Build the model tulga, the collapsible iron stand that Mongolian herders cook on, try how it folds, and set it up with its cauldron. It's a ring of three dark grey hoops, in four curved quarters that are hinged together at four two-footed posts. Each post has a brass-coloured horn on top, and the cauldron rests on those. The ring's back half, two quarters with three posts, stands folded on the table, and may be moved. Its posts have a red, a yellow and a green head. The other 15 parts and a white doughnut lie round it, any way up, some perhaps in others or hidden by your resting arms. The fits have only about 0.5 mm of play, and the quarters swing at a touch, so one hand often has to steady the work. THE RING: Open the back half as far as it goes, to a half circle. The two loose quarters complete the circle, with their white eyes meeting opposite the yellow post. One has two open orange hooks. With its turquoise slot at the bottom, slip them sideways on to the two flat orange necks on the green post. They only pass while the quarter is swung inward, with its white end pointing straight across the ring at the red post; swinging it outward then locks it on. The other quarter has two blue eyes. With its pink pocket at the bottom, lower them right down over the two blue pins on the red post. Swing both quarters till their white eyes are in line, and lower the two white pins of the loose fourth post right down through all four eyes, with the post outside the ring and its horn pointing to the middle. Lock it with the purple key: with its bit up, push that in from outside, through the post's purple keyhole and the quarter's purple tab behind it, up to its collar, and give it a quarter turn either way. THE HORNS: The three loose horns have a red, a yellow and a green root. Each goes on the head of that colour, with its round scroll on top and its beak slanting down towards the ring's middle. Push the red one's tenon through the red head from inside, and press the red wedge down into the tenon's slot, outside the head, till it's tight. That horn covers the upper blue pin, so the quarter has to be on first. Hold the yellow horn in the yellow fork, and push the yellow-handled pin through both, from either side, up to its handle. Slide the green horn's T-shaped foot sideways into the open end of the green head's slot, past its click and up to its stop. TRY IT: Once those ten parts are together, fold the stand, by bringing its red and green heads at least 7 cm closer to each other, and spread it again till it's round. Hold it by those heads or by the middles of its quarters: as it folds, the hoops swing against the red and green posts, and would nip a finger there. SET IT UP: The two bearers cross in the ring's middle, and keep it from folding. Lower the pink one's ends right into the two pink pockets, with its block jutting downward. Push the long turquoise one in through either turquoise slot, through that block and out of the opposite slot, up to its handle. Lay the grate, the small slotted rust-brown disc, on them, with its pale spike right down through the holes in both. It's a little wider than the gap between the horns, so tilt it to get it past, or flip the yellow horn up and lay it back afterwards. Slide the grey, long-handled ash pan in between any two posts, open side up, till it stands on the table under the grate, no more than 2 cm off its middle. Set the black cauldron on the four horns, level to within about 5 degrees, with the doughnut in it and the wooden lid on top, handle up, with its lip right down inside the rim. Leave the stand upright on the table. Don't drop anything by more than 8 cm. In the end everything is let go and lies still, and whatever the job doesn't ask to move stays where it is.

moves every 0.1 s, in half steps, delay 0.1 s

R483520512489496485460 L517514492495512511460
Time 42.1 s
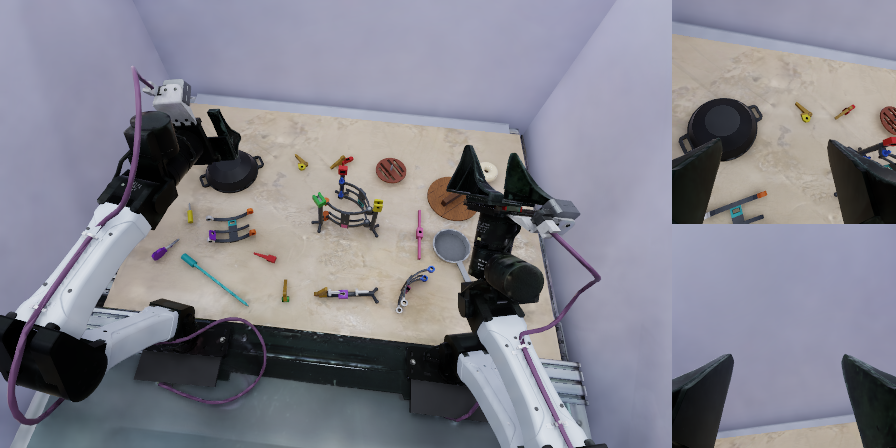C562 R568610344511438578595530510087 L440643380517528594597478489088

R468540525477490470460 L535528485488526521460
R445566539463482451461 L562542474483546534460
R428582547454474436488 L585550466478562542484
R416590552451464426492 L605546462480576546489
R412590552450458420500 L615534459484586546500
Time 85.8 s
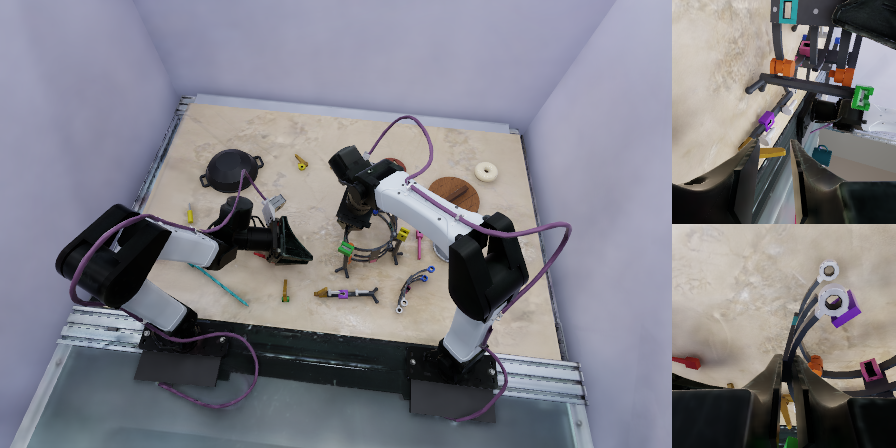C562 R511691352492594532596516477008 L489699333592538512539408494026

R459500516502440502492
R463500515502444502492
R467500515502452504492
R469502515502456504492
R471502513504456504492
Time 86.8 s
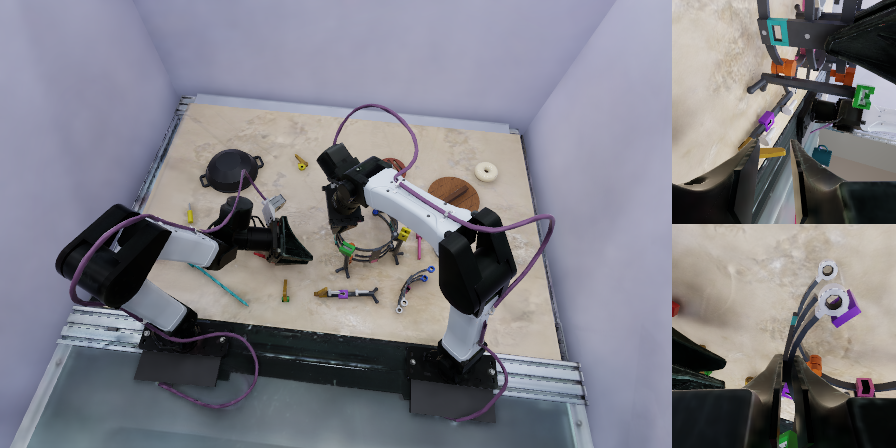C562 R504691349479595525597516520008 L489699333592538512539408494026

R486502521502492504493
R486502521502492504493
R488502519502494504493
R491502515
R493502509
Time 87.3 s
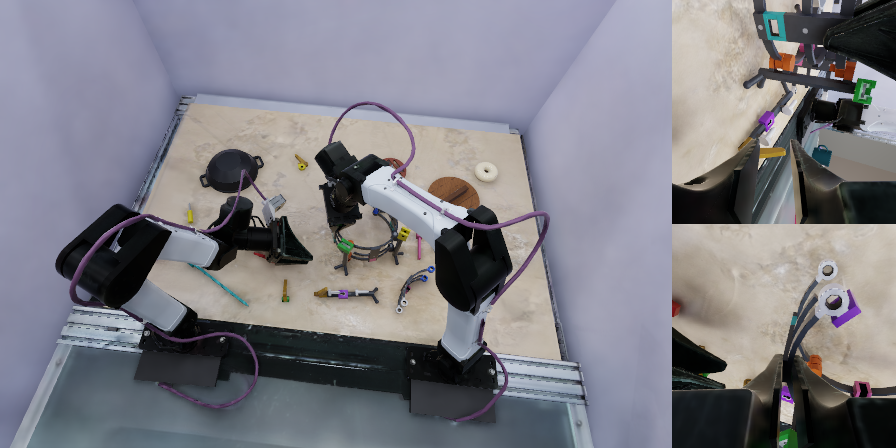C562 R503691351479594525596515524008 L489699333592538512539408494026

R493502507
R495500507
R495500507
R495500507
R495500507
R494500505
R496500504
R496500504
R496500502
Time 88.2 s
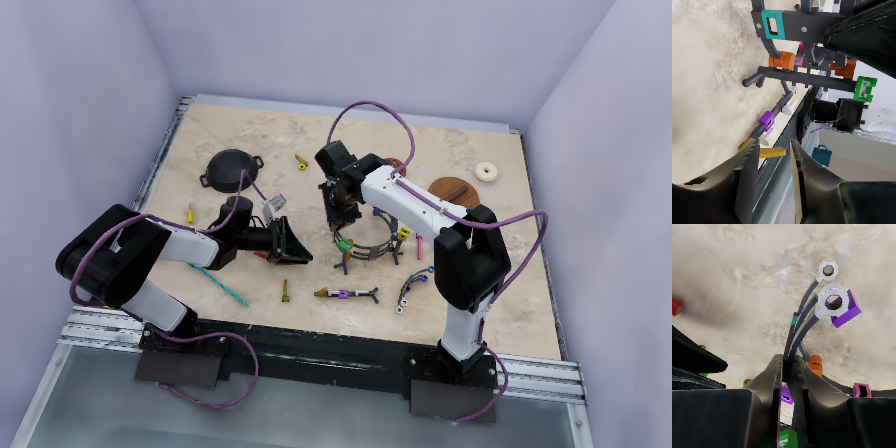C562 R502691351477594525595516525008 L489699333592538512539408494026

hold
hold
hold
hold
hold
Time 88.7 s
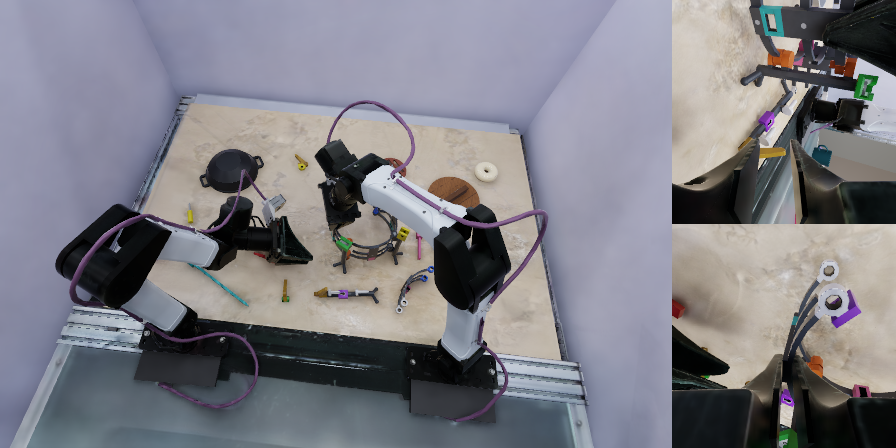C562 R502691352477594525595517525008 L489699333592538512539408494026

hold
R500502498500498496492
R498502498499494494492
R498502498499494494492
R500502500499494494492
R504502498499496494492
R506500497499496494492
R506500497499496494492
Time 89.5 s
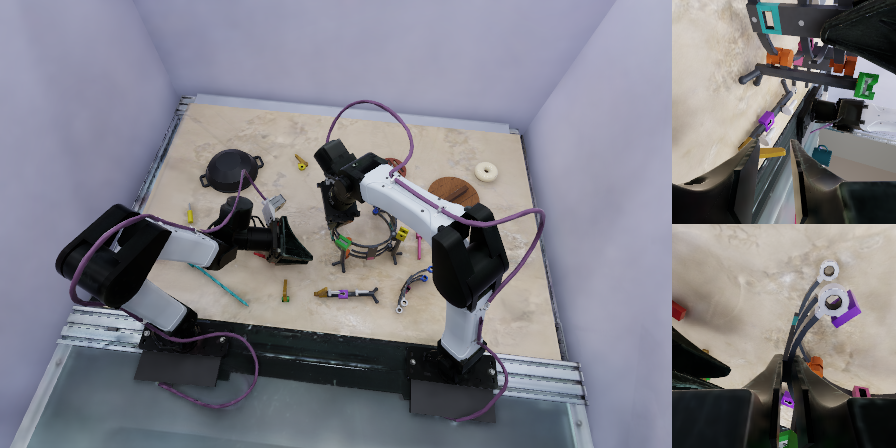C562 R501691352477594525595517525008 L489699333592538512539408494026

R506500495499496494492
R506500495499496494492
R508500495
R508500495
R508500495
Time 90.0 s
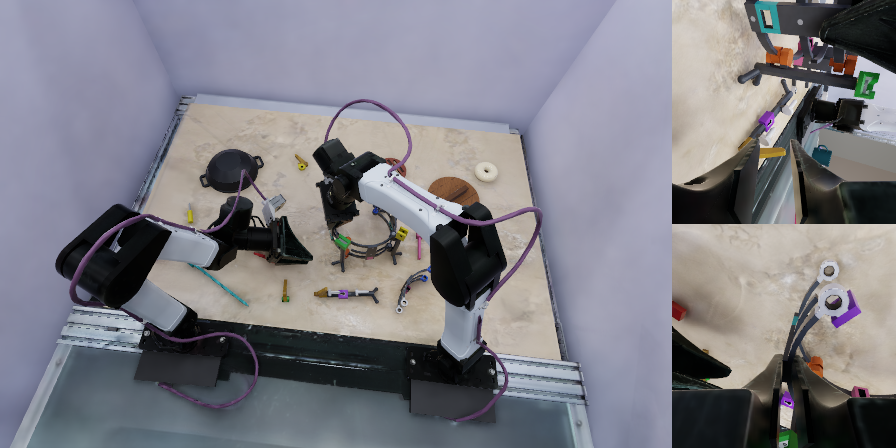C562 R501692353477594525595517526008 L489699333592538512539408494026

R510500495
R508500495
R508500495
R508500495500500498526 L500500500500500500508
R508500495500500498526 L500500500500500500508
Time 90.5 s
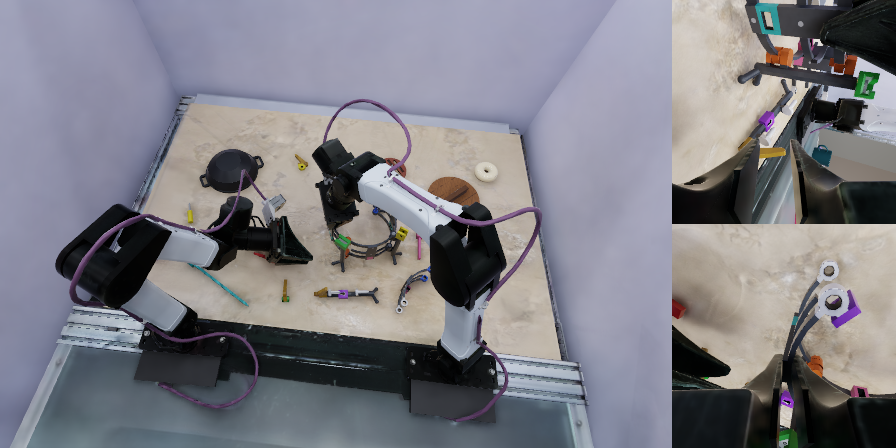C562 R501691352477594524595516527009 L489699333592538512539408494028

R508500495498500498524 L500500500500500500505
R508500495
R508492495
R510482499498502500500
R512474499
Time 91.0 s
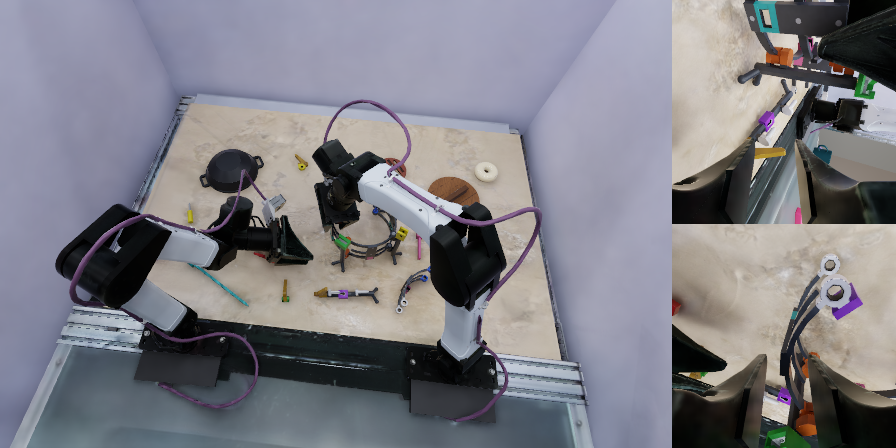C562 R502692351478595523595515527033 L489699333592538512539408494034

R512464501498502500500
R514448503
R518436502
R524426502498502500500 L500504498498498502500
R530418501 L498508498496498504500
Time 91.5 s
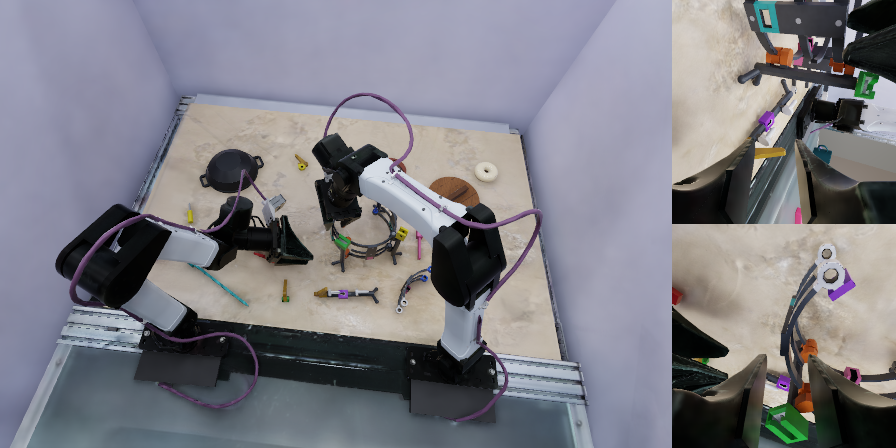C562 R503686351480596521595513528033 L489699333592538512539408494034

R547396492498512500500 L502502496495496511500
R562384476500518498500 L503498494494496517500
R590366457500526496500 L515476493496494524500
R607348446502534496500 L525454490501496528500
R619344445506542497500 L537442487507496535500
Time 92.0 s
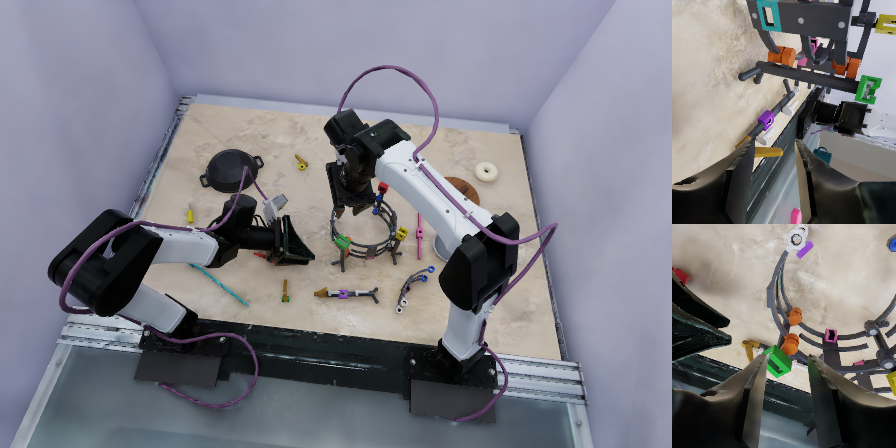C562 R512665349483596524597512522033 L492695332589544512545411496034

R627352444506546497500 L543442486510496543500
R631370444514548503500 L550450481515496555500
R633384443523550506500 L552454481522498562500
R645402436529550507500 L558462480533502569500
R650412434531552505500 L563472484541506574500
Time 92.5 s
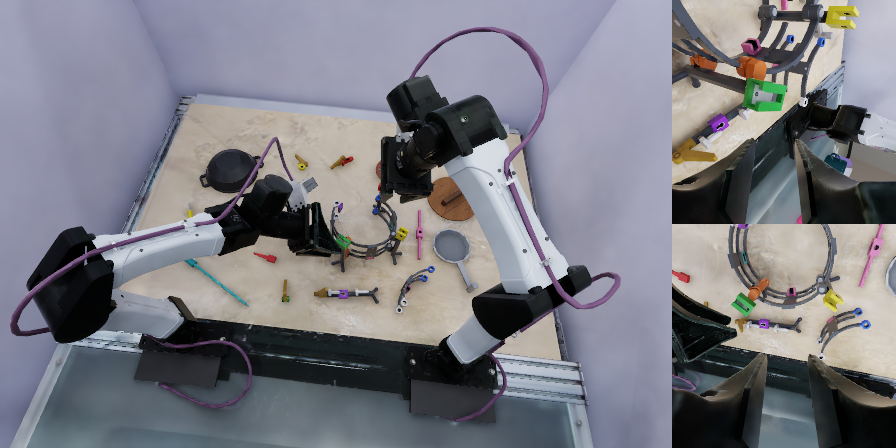C562 R536637340487590542599514499033 L508676328579559516561423482034

R658444431526552500500 L571500485550510580500
R657468435522552496500 L573516487558514581500
R657508435511550489500 L583540488568520580500
R657528435504548484500 L591556489576524577500
R651554438488542483500 L588574492573524568500
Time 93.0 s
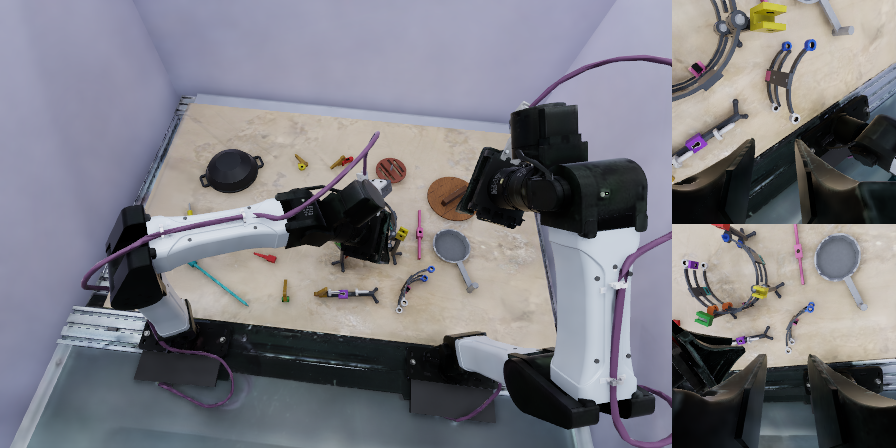C562 R568629324508582557593515466033 L534673322556578528578460452034

R642568447477538486500 L582586492570524558500
R637586461471532493500 L548580500554518543500
R634602469468530501500 L531564505541512530500
R620608477482526500500 L507532511528506517500
R611606486496522496500 L499504514519502508500
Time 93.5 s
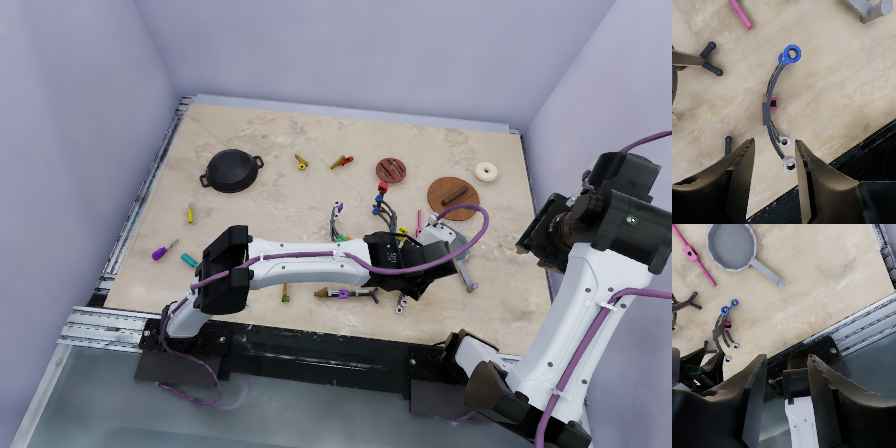C562 R596645310527590533576500435033 L548690316542581541575494434034

R577596491502516496500 L496490516514498505500
R553580491506512497500 L495488514512498503500
R532544503510506495500 L495488513510498503500
R521522512510502497500 L493494511510498503500
R518506518510500497500 L493496509508500503500
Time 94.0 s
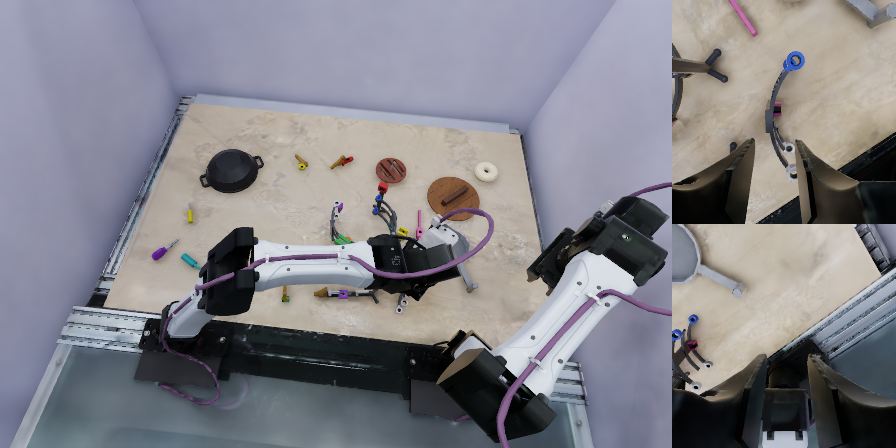C562 R604660305530592526570498428033 L548689318541580544575497434034

R514504519510500497500 L494496505506500503500
R509506515508500499500 L496498500
R509506513508500499500 L498498496
R507506509 L500498496
R505504506
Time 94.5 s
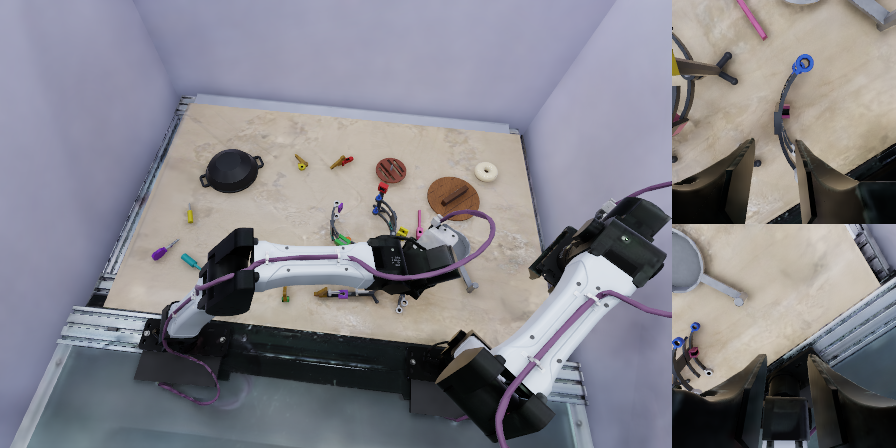C562 R606660307530591529570499429033 L547689319540579547575501434034

R502502504
hold
hold
hold
hold
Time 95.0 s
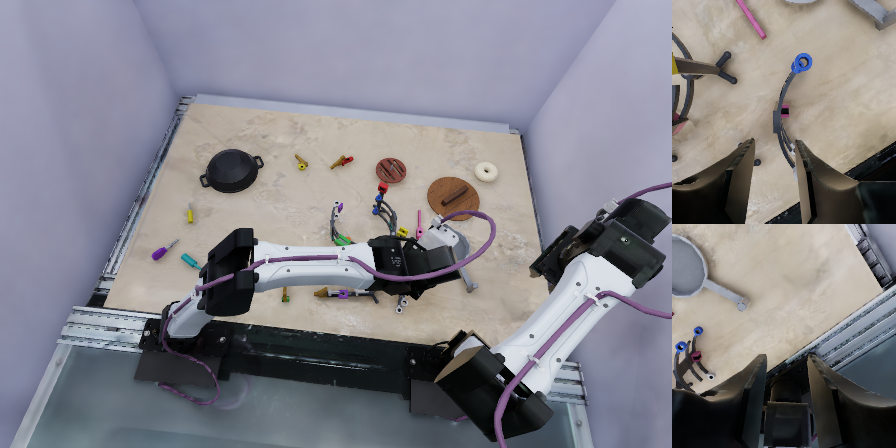C562 R606660308531590531570500429033 L547689319540579547575501434034

hold
L507516505
L509530511
L514540517
L513540515
L511546513
L507542513
L507542513
L503548514
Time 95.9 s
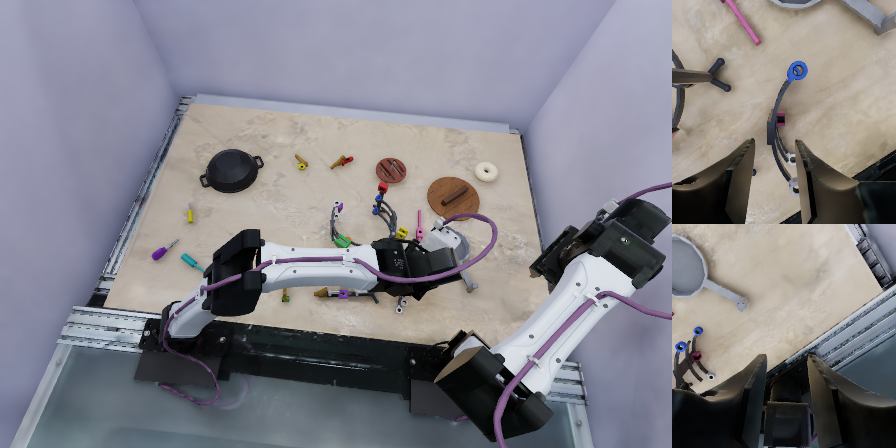C562 R606660308531590531570500429033 L550692320541578547575500434034

L501552512
L497554512
L497552510
L497546508
L497540506
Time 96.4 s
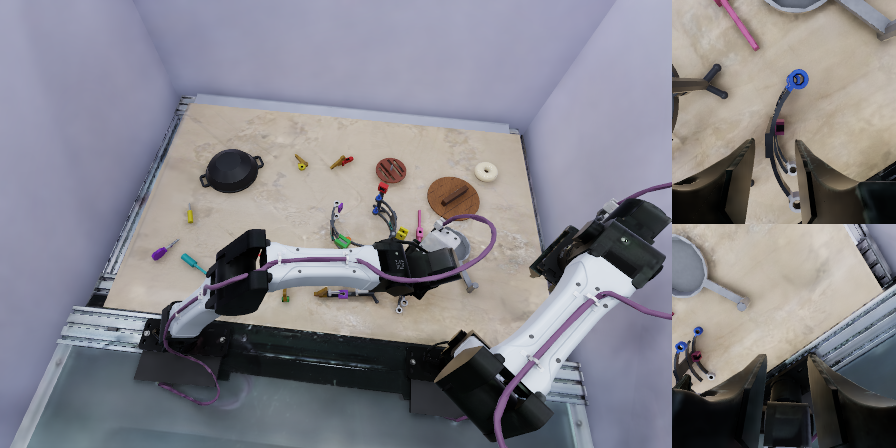C562 R606660308531590531570500429033 L551695321541578547575500434034

L495536507
L494534505
L492534505
L492532505
L496522502
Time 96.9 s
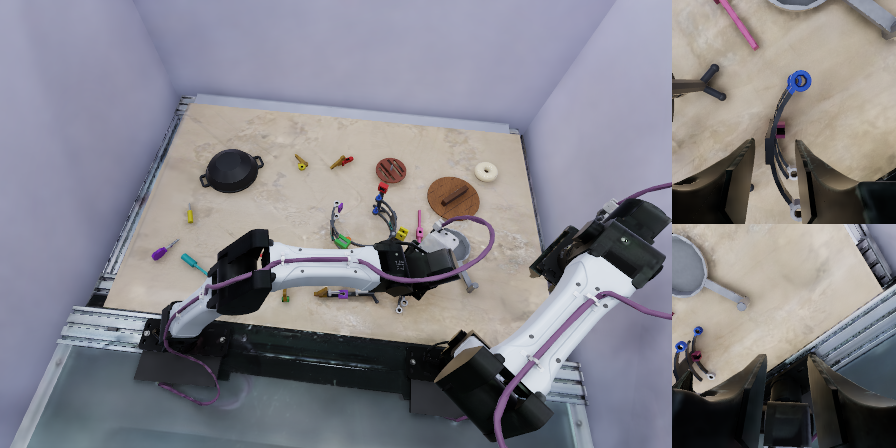C562 R606660308530590530570500429033 L550698321540579546575500434034

L500508502
hold
L502494500
L500496500
L498496500
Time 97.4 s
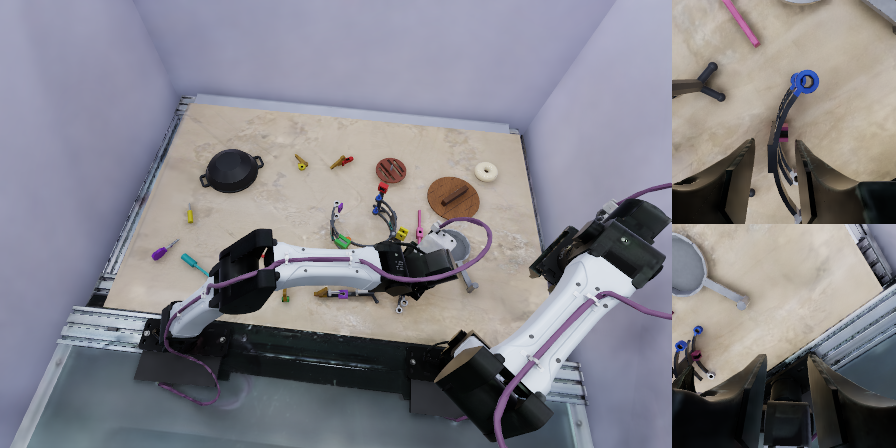C562 R606660308530590530570500429033 L550700321540579546575500434034

L498496500
L498496500
hold
L498496500
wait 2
L500496500
L500496500
L500496500500498498467
L500496500500498498467
L500496500500498498479
L500494500500498498494
L500496500500498498494
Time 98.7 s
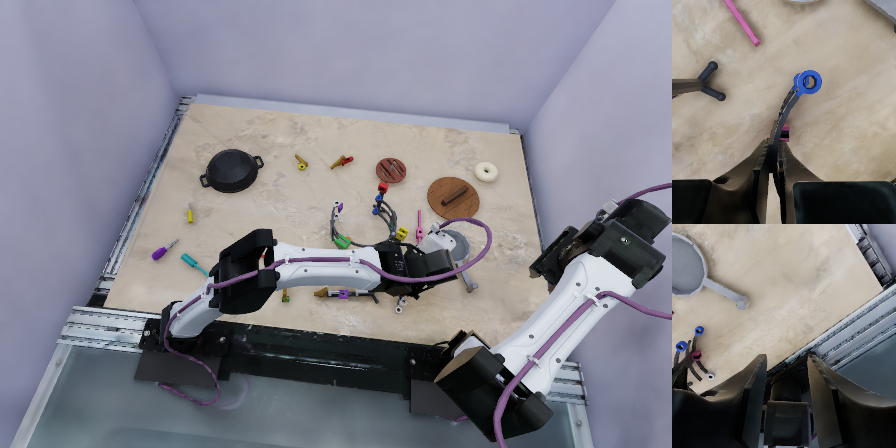C562 R606660308530590530570500429033 L550700321540579546575500434008

L500496500500500498494
L500496500
L500496500
L500496500
L500496500
L500496500
L500496500
L500496500
L500496500
L502496500
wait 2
L502496500
L502496500
R491502513502484496500 L492478497498500504494
R484502526505466489500 L482460496499500510494
R470506543510440481500 L467424495497504514494
R457506560516420474500 L459390496497508512494
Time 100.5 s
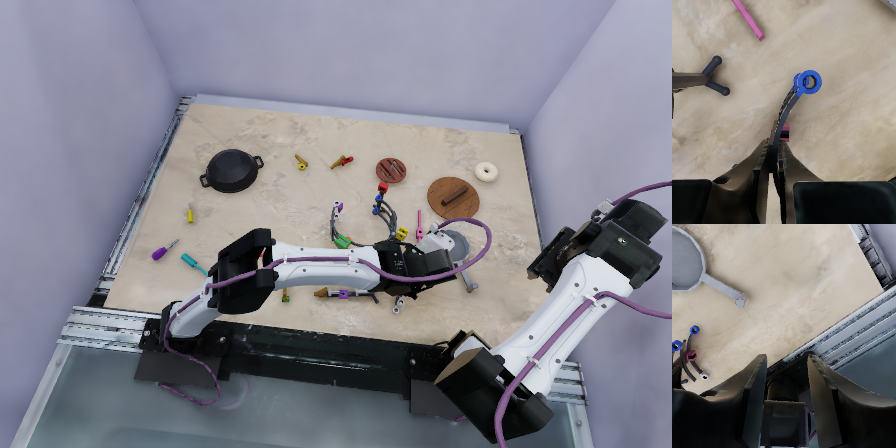C562 R605662308529590531575499433033 L548699321538581545575502434008

R447504573523406468500 L446354501495512513494
R443504580525400464500 L430334507495516514494
R442504584529398461500 L431324516497522510494
R440502586530398459500 L430328523497526508494
R438500588534398457500 L432338526502530498494
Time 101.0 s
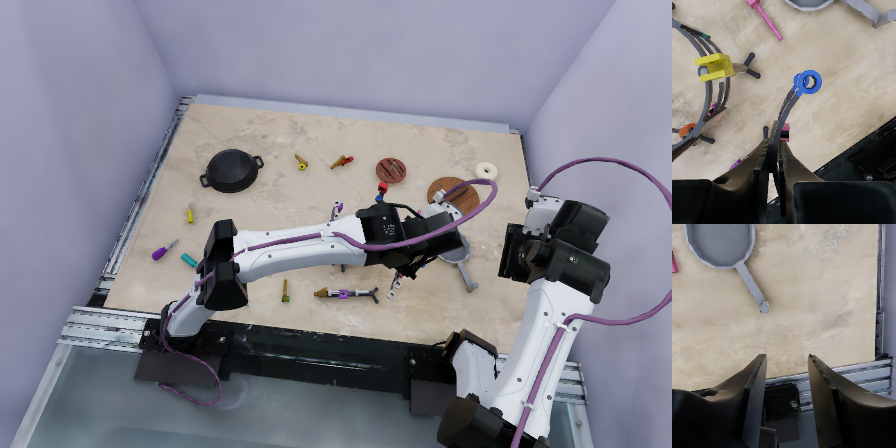C562 R592667318518582554598486489033 L541667324541582541570501429008

R434496591538398454500 L437342530507534487494
R432492591542398454500 L429358535512540483494
R430488591546400454500 L427354539518544478494
R426484591550400451500 L427362553524550478494
R420482590552400451500 L428382563527554483494
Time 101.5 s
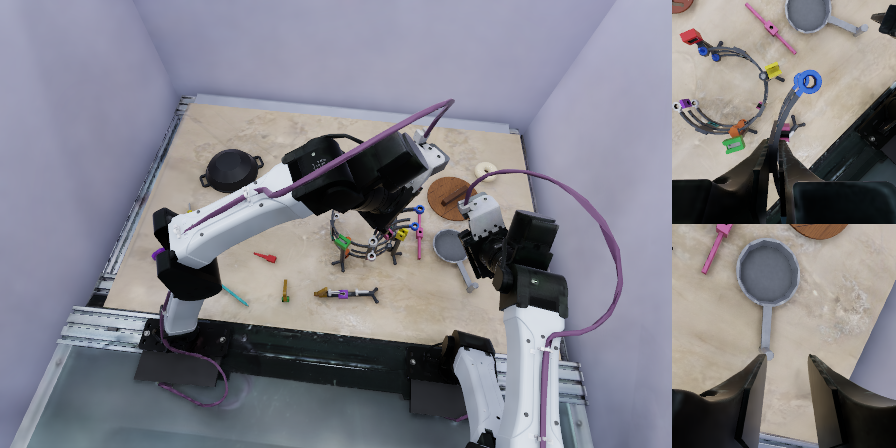C562 R579672329497570572582461541033 L526636333558572538557497418008

R416478588558400450500 L444430571526554494494
R414474588562402450500 L463468576524554500494
R413472584568404451500 L473526581517556512494
R409466583574402451500 L474564587510558519494
R407464579578404453500 L484608592498556526494
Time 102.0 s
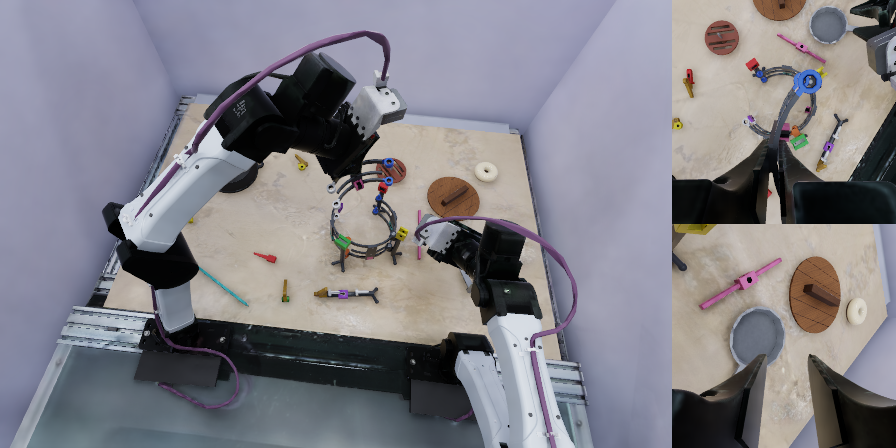C562 R566676340472555579536430562033 L512626351567567533538507408008

R405462575580406452500 L497650595487552533494
R410468567573416459500 L523678594485546530494
R419476556567424464500 L537672593488542519494
R436476542554442475500 L538656585496536502494
R446480529543454482500 L544650584505532491494
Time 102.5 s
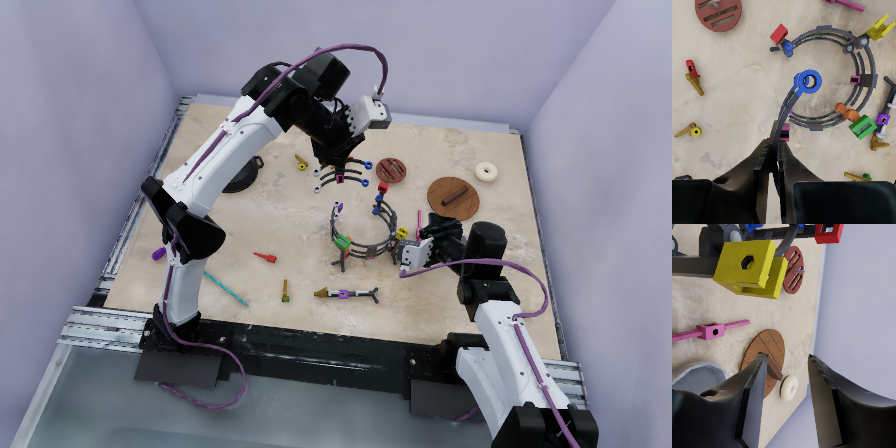C562 R556681349450543575496412548033 L509652369558580516520505402008

R461474518531470491500 L543656568503526490494
R471478511520480498500 L545646556505520487494
R476482504512486501500 L561604526503516488494
R480486502508490503500 L572580499499514492494
R482488502506490503500 L564550492497512494494
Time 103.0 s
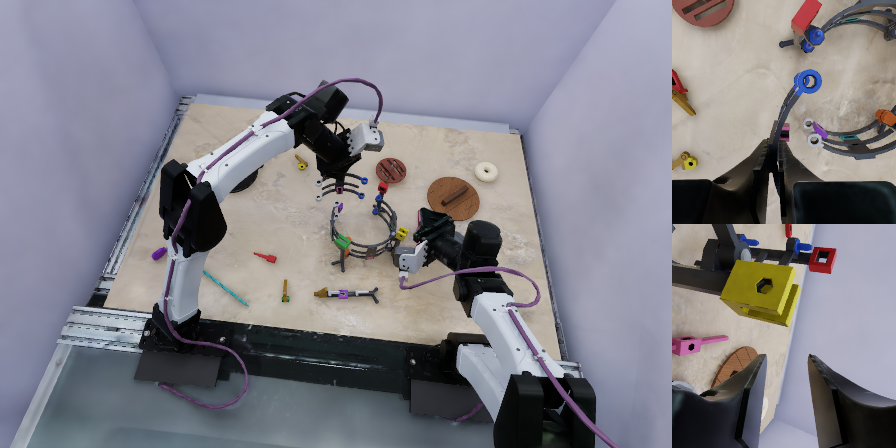C562 R553680352444538573485408537033 L510677377558581510512503401008

R482488500506490503500 L551536489497510494494
R482490500504490504500 L537528490496508496494
R482490500504492504500 L526524498496506496494
R484492501504492502500 L524526498496504496494
R488494501502494502500 L522526498496504496494
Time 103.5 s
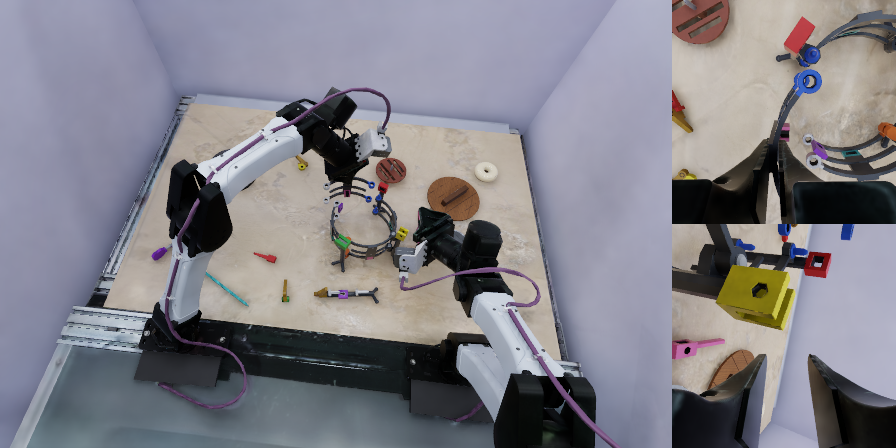C562 R552679352441536572485407534033 L515679377560580509509504401008

R492496501 L522524498496504496494
R496496500 L518516494496504498494
R498496500 L511508493
L506496495
R502496502 L502488500
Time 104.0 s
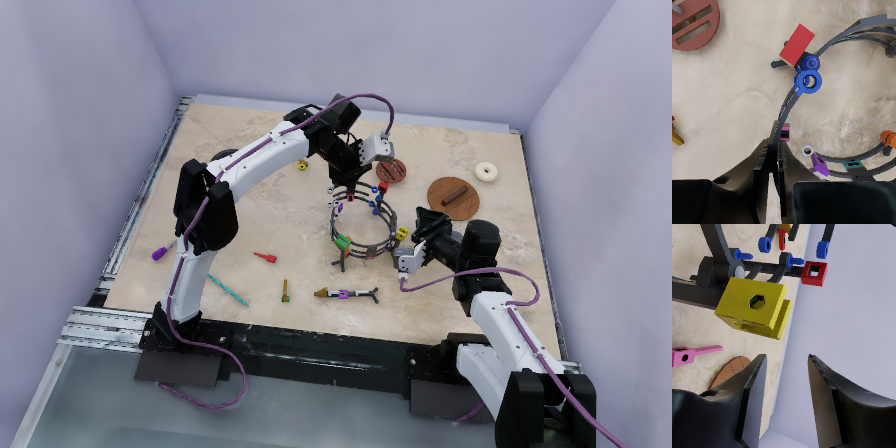C562 R550679352440536571485407534033 L518684376560580505507502400008

R502496502 L500488502
L498488504
R502496502 L498490504
L498490502
L496494500
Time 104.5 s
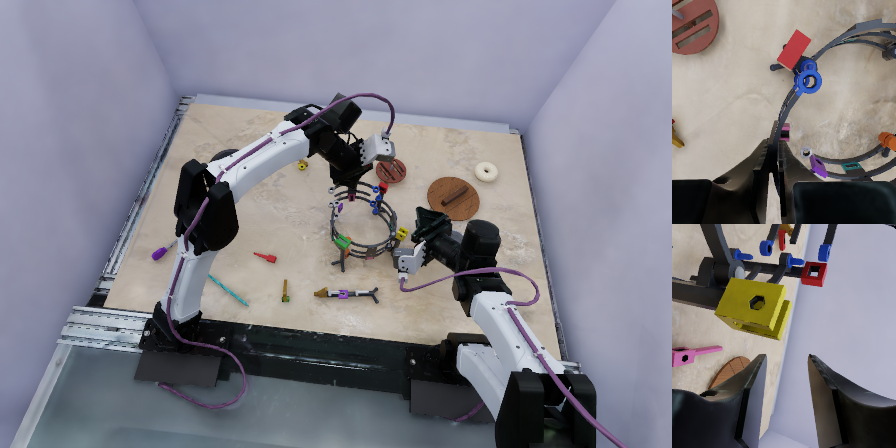C562 R550679352440536571485407534033 L518683376561579506507502400008

L496496500
L496496500
L496496500
L496496500
L496496500
L498496500
L498496498
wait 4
L504500500
L510502499
L510502499
L514504499
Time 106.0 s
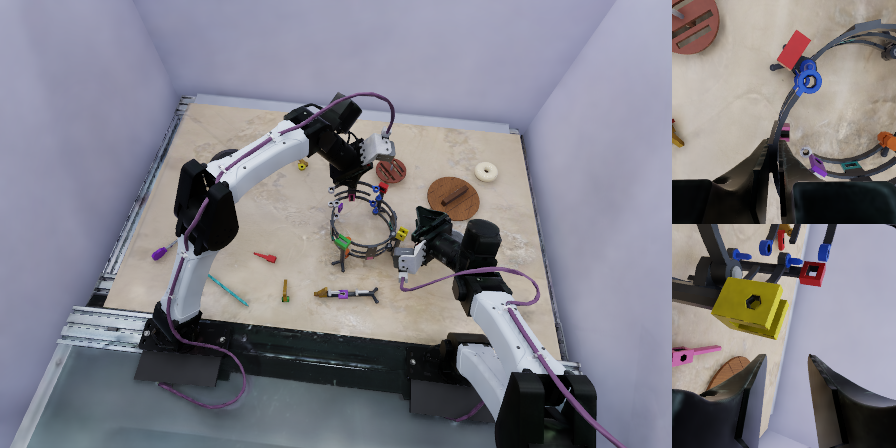C562 R550679352440536571485407534033 L518682376561579506507502400008

L520510496
L520512496
L516514499
L510518503
L507518505
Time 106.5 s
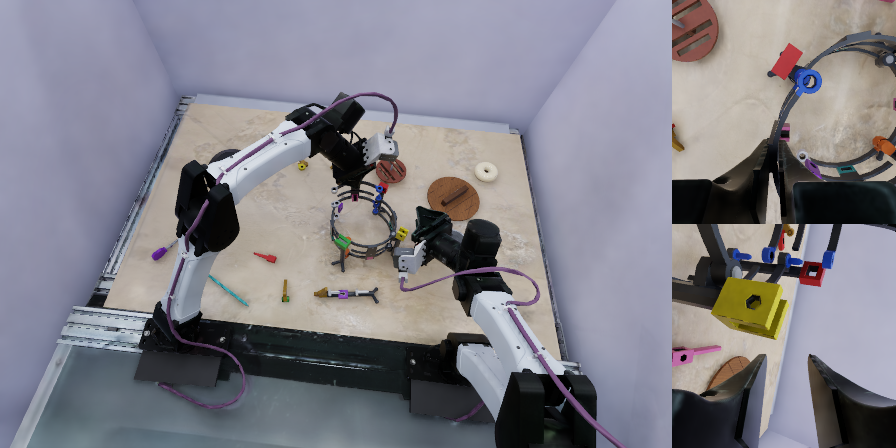C562 R550679352440536571485407534033 L520681375562579506507502400008

L507520505
L507522505
L506522503
L506520503
L504514502
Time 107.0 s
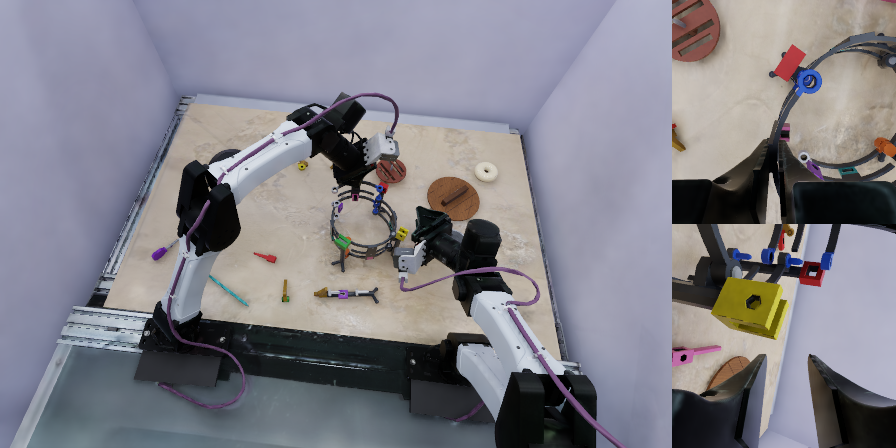C562 R550679352440536571485407534033 L520683376561579506507502400008

L504506502
L502498504
L502496502
L502496502
hold
